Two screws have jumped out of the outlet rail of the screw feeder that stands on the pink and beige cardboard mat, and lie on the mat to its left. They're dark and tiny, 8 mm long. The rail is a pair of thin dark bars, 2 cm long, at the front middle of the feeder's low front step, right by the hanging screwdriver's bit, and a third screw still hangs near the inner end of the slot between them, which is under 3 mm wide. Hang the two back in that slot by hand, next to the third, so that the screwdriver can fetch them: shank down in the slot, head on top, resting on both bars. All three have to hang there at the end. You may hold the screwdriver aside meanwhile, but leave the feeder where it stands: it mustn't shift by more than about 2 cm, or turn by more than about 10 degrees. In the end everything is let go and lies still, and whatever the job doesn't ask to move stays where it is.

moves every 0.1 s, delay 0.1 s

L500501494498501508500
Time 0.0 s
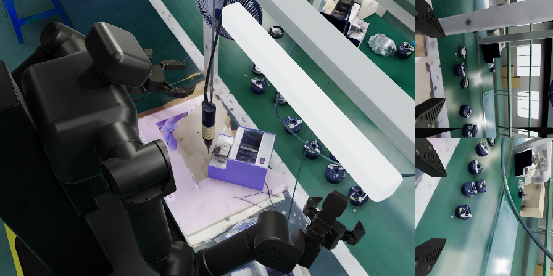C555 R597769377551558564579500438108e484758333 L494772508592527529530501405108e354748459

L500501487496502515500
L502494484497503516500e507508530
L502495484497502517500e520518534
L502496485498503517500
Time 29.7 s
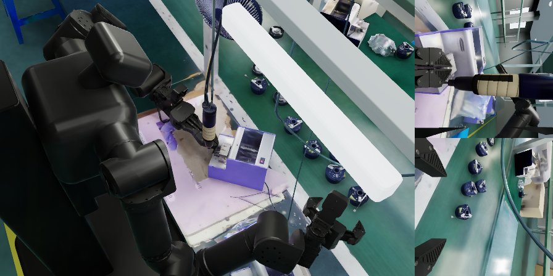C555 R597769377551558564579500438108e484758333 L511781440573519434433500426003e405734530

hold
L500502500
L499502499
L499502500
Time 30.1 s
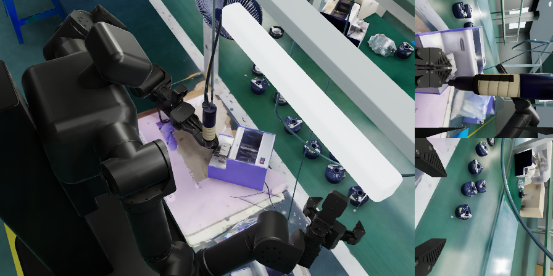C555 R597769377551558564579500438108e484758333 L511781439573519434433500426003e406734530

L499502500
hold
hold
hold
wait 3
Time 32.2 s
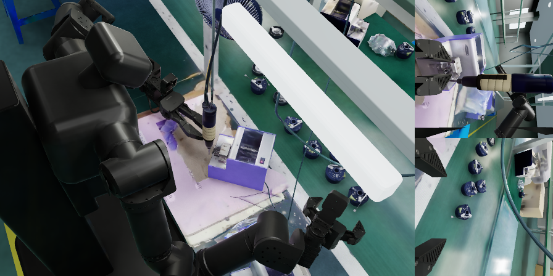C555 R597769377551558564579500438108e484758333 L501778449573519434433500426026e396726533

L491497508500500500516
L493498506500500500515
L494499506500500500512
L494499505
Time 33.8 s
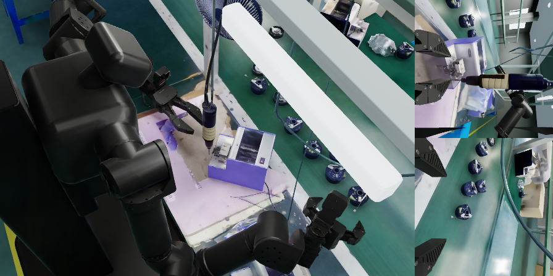C555 R597769377551558564579500438108e484758333 L496777455573519434433500426044e391722534

hold
hold
hold
hold
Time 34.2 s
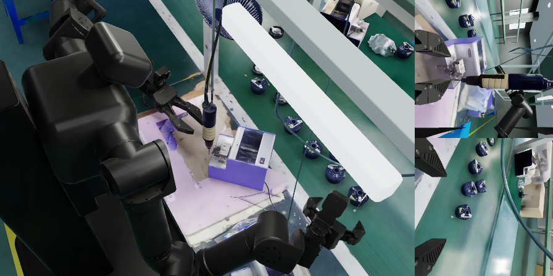C555 R597769377551558564579500438108e484758333 L496777455573519434433500426044e391722534

done
